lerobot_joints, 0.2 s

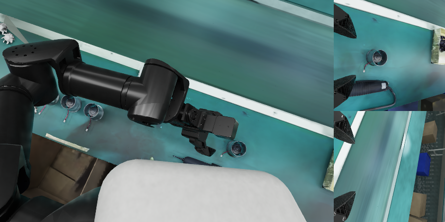R joints 3 -7 -48 -130 31 47 93, 381 -445 254, 77 31 -55, 38 -92 2, 92. L joints -53 35 -80 -126 54 62 -2, 264 -94 116, 1 -60 -80, -100 -3 1, 74. Camera 161 40 880, 16 6 -98, 35 -94 0
{"right_j1.pos": 2.5, "right_j2.pos": -6.7, "right_j3.pos": -47.8, "right_j4.pos": -130.3, "right_j5.pos": 31.3, "right_j6.pos": 46.6, "right_j7.pos": 93.2, "right_grip.pos": 100, "left_j1.pos": -53.2, "left_j2.pos": 34.6, "left_j3.pos": -79.6, "left_j4.pos": -126.2, "left_j5.pos": 53.7, "left_j6.pos": 62.0, "left_j7.pos": -1.6, "left_grip.pos": 80}

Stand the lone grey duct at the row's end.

{"right_j1.pos": 2.5, "right_j2.pos": -6.7, "right_j3.pos": -47.8, "right_j4.pos": -130.3, "right_j5.pos": 31.3, "right_j6.pos": 46.6, "right_j7.pos": 93.2, "right_grip.pos": 100, "left_j1.pos": -59.5, "left_j2.pos": 24.1, "left_j3.pos": -88.7, "left_j4.pos": -113.3, "left_j5.pos": 43.2, "left_j6.pos": 54.6, "left_j7.pos": -15.4, "left_grip.pos": 79}
